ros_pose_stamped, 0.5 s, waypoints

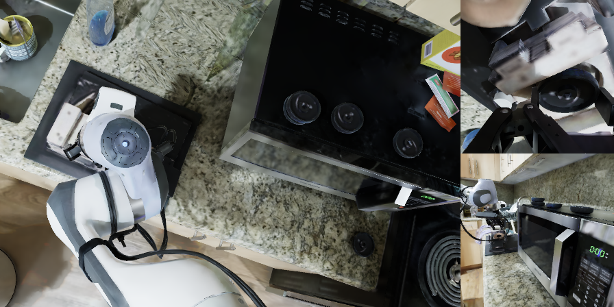R 694 271 90, 29 19 -94, -55 83 0, 61. Camera 452 208 1006, 21 -25 -95, -5 -97 24
pose: {position: {x: 0.6938, y: 0.2709, z: 0.0903}, orientation: {x: -0.283, y: 0.943, z: 0.049, w: 0.167}}
gripper: {position: 0.0613}

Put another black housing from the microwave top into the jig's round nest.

pose: {position: {x: 0.6925, y: 0.2708, z: 0.0924}, orientation: {x: -0.285, y: 0.943, z: 0.048, w: 0.164}}
gripper: {position: 0.0741}
